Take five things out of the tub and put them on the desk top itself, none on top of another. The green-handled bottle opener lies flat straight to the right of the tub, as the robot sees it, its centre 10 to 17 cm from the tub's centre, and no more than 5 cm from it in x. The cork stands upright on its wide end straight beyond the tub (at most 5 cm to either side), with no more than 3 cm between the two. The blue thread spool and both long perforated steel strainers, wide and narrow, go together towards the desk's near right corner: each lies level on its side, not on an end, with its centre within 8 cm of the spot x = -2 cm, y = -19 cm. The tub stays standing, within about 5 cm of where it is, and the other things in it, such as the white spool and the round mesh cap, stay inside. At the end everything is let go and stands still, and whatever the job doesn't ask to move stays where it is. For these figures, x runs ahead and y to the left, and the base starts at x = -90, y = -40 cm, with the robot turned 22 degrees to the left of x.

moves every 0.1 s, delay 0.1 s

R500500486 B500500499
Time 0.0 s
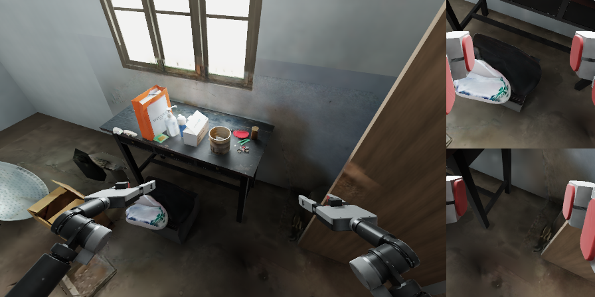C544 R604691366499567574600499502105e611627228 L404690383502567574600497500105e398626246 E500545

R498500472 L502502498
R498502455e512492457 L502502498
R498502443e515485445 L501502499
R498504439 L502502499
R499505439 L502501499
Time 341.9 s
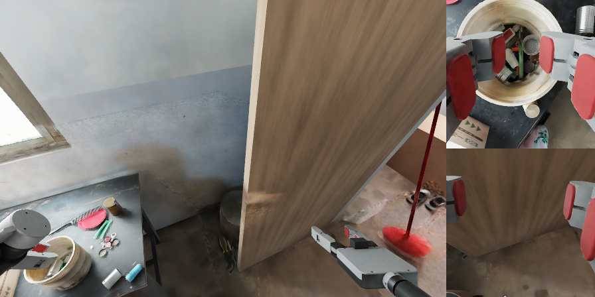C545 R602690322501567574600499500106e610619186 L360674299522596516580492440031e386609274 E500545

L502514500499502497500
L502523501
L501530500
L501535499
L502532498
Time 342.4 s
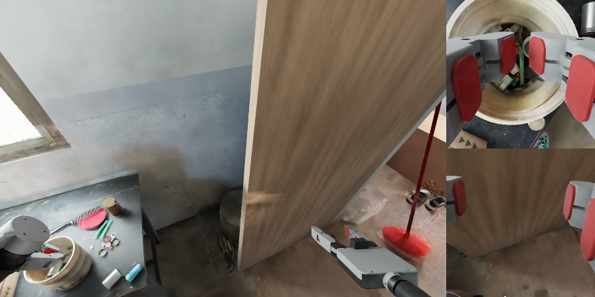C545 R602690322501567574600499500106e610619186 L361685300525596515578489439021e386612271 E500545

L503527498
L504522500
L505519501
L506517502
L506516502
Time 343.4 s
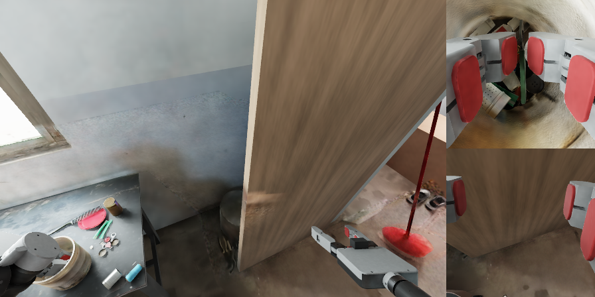C545 R602690322501567574600499500106e610619186 L364701301526596514578488438020e391617265 E500545

hold
hold
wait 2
L501503501
L502505502
L502505501
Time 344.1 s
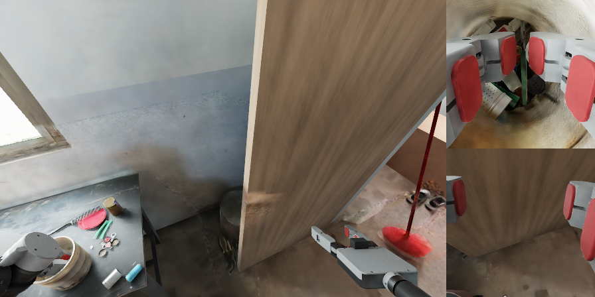C545 R602690322501567574600499500106e610619186 L364702301525596515578489438021e391618265 E500545

L502505501
L501506501500499500500
L502506501
L502505501
L502505501
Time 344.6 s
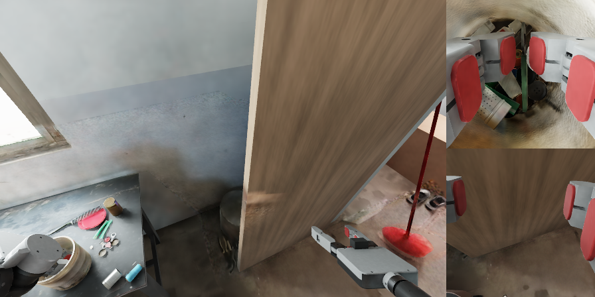C545 R602690322501567574600499500106e610619186 L365705302525596515578489439022e392618264 E500545

L501503501
hold
hold
hold
hold
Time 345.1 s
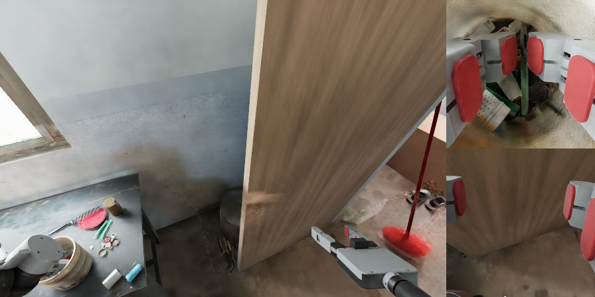C545 R602690322501567574600499500106e610619186 L365706302525596515578488439020e392618264 E500545

hold
hold
hold
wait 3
L500501500
L500501500500499500487
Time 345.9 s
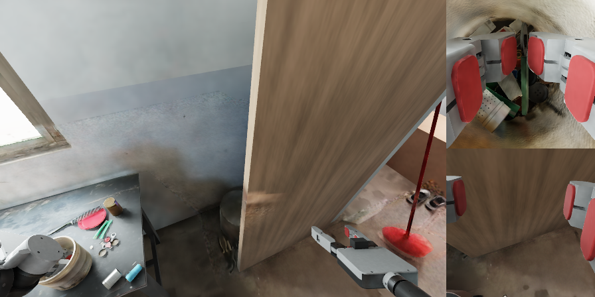C545 R602690322501567574600499500106e610619186 L365706302525596515579489439020e392618264 E500545

L500500500500499500488
hold
L500501500500501500507
hold
hold
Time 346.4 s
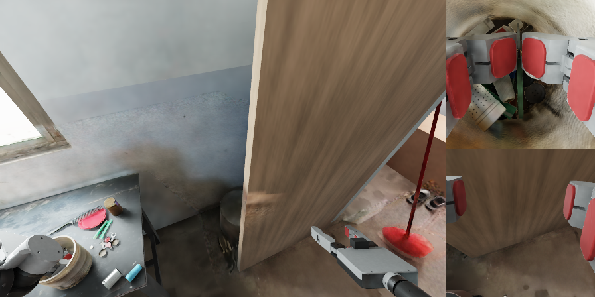C545 R602690322501567574600499500106e610619186 L365706302526596515579488440006e392618264 E500545

L500500500500500500505
L500500500500500500505
L500500500500500500505
L500500500500500500505
L500500500500500500507
L500500500500500500507
hold
L500500500500500500505
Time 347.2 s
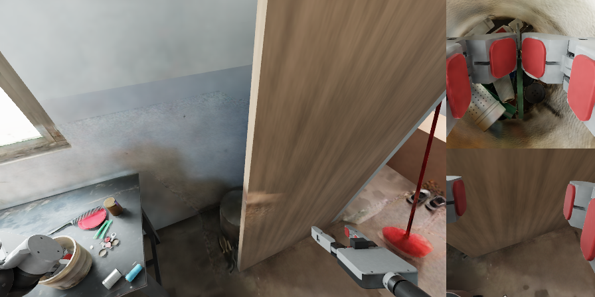C545 R602690322501567574600499500106e610619186 L365706302526596515579488440005e392618264 E500545

L500500500500500500506
L499498499500500500505
L498495499
L498494500
L499494500
L499497500
hold
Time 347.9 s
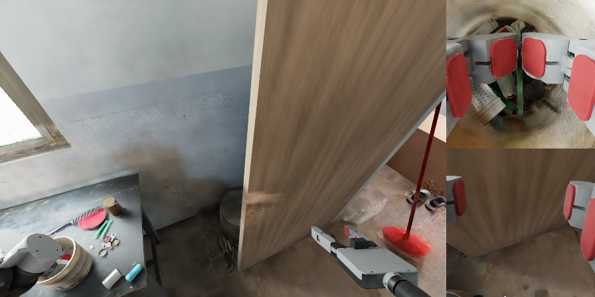C545 R602690322501567574600499500106e610619186 L365704302526596514579488439005e392618265 E500545

hold
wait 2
L498494501500500502500
L497489501501500504500
L497486502501500505500
L497483502501500505500
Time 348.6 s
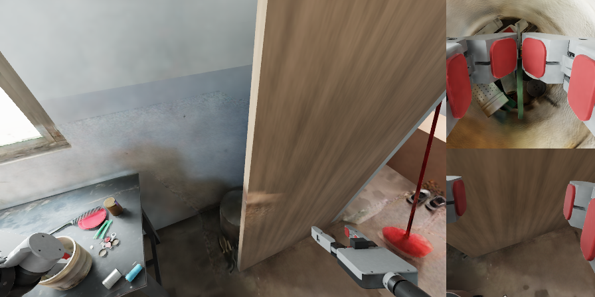C545 R602690322501567574600499500106e610619186 L363701302522596515579491440005e394618265 E500545

L497480503502500504500
L497478502501500504500
L498473502500500505500
L498470503500500505500
L499464503499500504500
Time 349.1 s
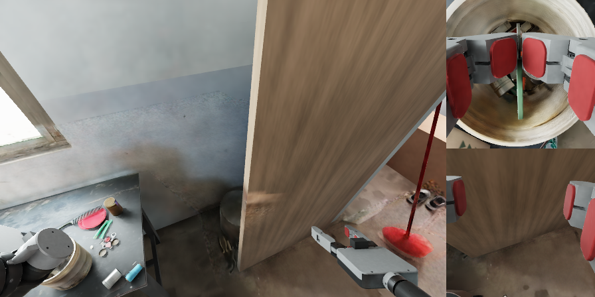C545 R602690322501567574600499500106e610619186 L362688302513598516580499440005e397616269 E500545

L500458501
L511463504499503501500
L520470506498504500500
L532484506498506499500
L541497508499508498500
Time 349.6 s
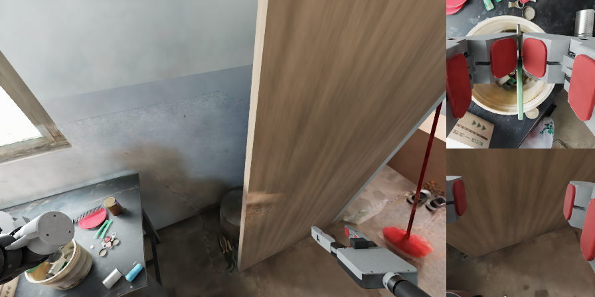C545 R602690322501567574600499500106e610619186 L368670304512599512577499436005e399608277 E500545

L545501507498509497500
L545501506498509497500
L545503506498509497500
L545504507498509497500
L529517504496505495500
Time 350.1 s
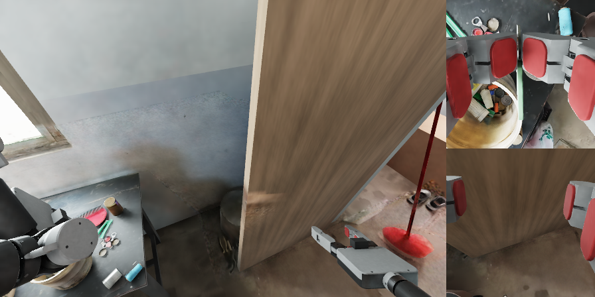C545 R602690322501567574600499500106e610619186 L392671307518598507566493425005e411607278 E500545

L514529501493502492500
L505534498492500492500
L499535498493499492500
L498536498493500492500
L497536498492500492500
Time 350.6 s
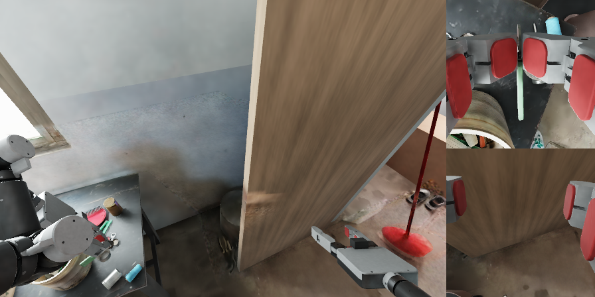C545 R602690322501567574600499500106e610619186 L398687308531595494561475424005e407608277 E500545

L498535498492499493500
L498534498493499493500
L497527497494500494500
L497521497495500496500
L498514499498499498500
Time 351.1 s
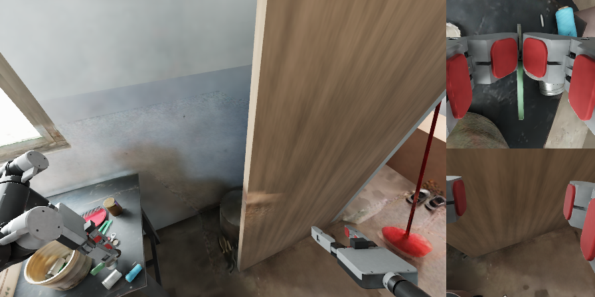C545 R602690322501567574600499500106e610619186 L397705307544588483557458429005e390606279 E500545

L497508498
L498508499
L499508499
L500504499
hold
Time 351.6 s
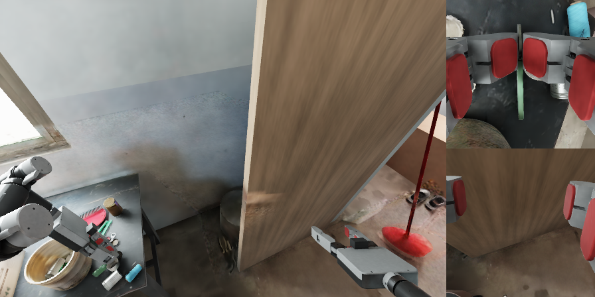C545 R602690322501567574600499500106e610619186 L397709307545588482557457430005e385603280 E500545

hold
hold
L500499504
L500498508500501499500
L501499507e487482509
L500500506
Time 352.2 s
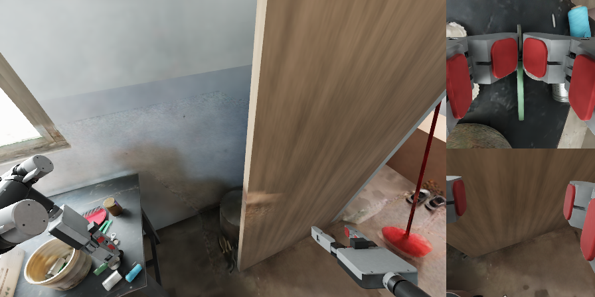C545 R602690322501567574600499500106e610619186 L397709309545587482556456430005e383600282 E500545

L501502505
L501503503
L500502501499500500523
L500501500499500500522
L499500499500500500505
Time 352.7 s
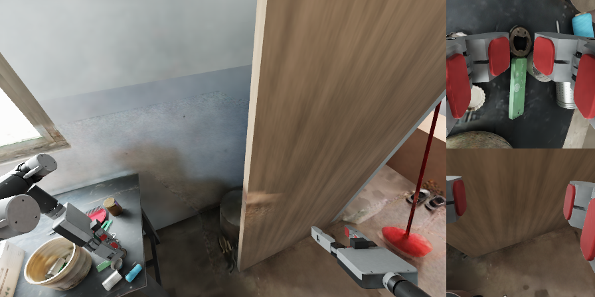C545 R602690322501567574600499500106e610619186 L398710311545587482556456430024e379594284 E500545

hold
hold
hold
hold
hold
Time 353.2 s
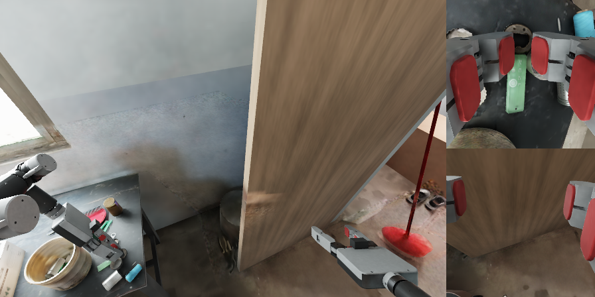C545 R602690322501567574600499500106e610619186 L397710311545587482556456430024e379594284 E500545

hold
hold
hold
hold
hold
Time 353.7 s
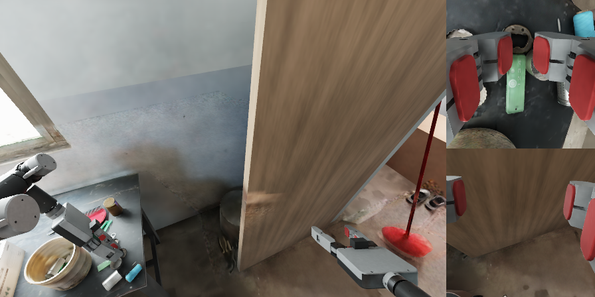C545 R602690322501567574600499500106e610619186 L397710311545587482556457429026e379594284 E500545

hold
hold
hold
hold
hold
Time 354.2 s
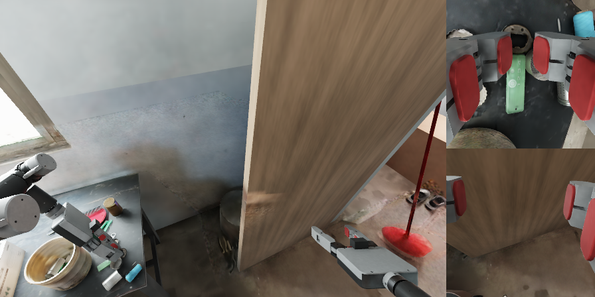C545 R602690322501567574600499500106e610619186 L397710311545588482556457429028e379594284 E500545

hold
hold
hold
hold
hold
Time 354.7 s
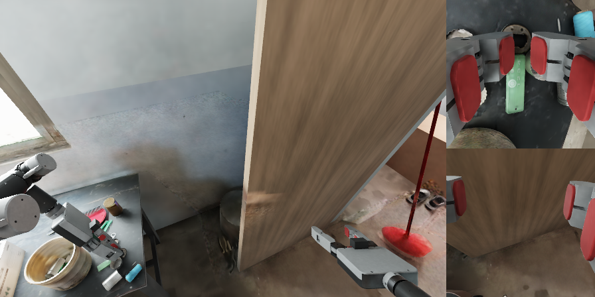C545 R602690322501567574600499500106e611619186 L397710311545587482556457429025e379594284 E500545

hold
hold
R500493500e504492500 L500493500e499492501
R500486500e504485500 L500486500e499485501
R498483500e478482496 L502483502e498482499
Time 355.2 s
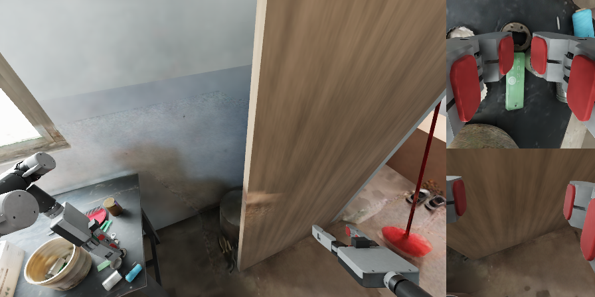C545 R602688322501567574600499499106e617617187 L397709311545588482556457429024e380593285 E500545

R501481500e477480495 L500482500e497481498
R501482500e489481498 L500482499e497482499
R500482500e498482499 L498483498e499482500
R498483500e477482496 L501483502e499482498
R500482500e476482495 L501482500e498482498
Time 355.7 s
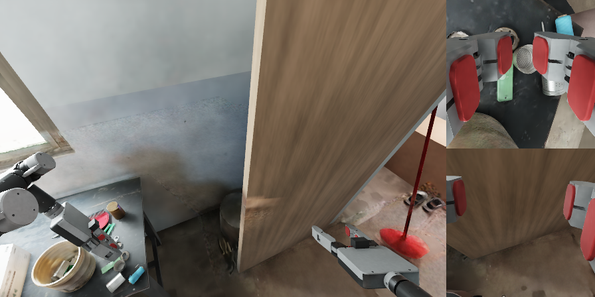C544 R601683330500567574600498502106e616612195 L396703318545587482556456430027e379588291 E500545

R501490500e490489498 L500490499e498490499
R500497500e499497500 L500497499e499497500
Re500500500 Le499500500
Re500500500 Le499500500
Re500500500 Le499500500
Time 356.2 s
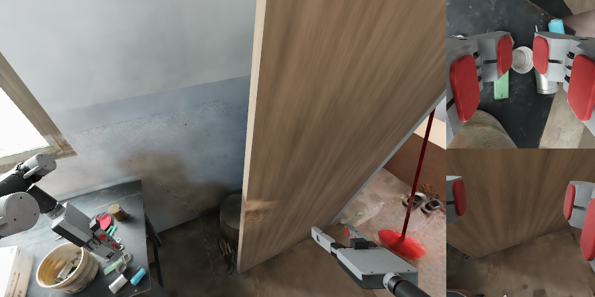C544 R603683327499567574600499503106e616611192 L399703312545588483558457431028e382587284 E500545

hold
hold
hold
hold
hold
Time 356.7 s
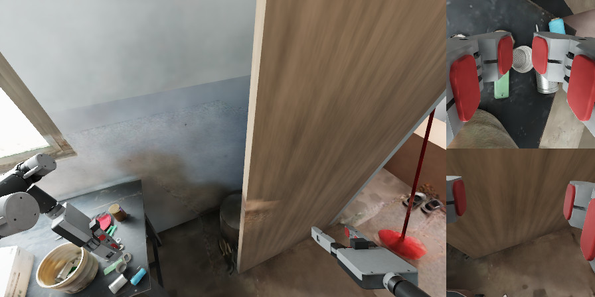C544 R603683327499567574600499503106e616611192 L398703312545588483558457431027e383588284 E500545

L506499512504504504510
L500500498503498509510
L500501486500492506500e539537480
L500503482501491511500e550531476
L499502487505492519511
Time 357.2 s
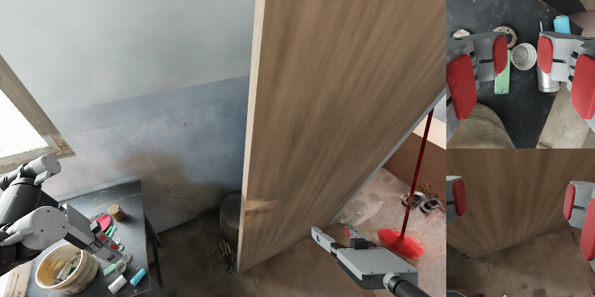C544 R603683327499567574600499503106e616611192 L397703310535593487565466432037e400600278 E500545

L503502486506492521510
L504502483506491521511
L504501490503495511512
L504500495e504504491
Le497504497
